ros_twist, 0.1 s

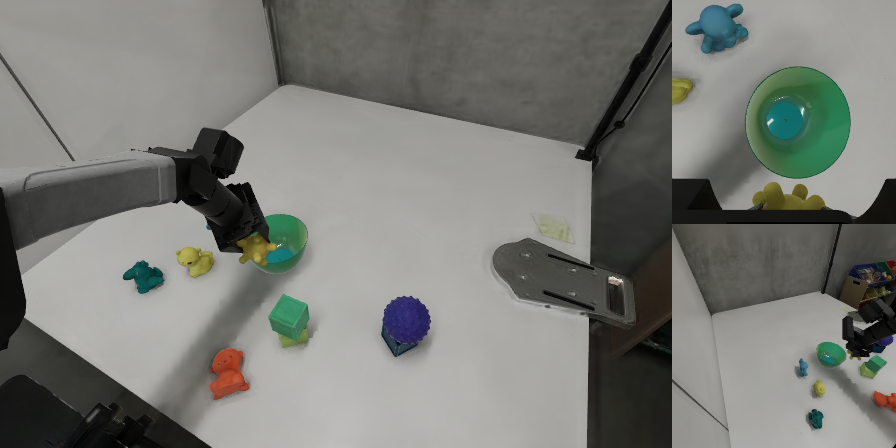R 535 50 161, 44 10 -89, 71 -65 28, 43. Camera 224 -302 668, 61 33 -72, 45 -89 -3

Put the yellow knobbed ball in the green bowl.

twist: {linear: {x: 0.125, y: 0.035, z: 0.006}, angular: {x: 0.10, y: -0.16, z: 0.47}}
gripper: {position: 0.033}
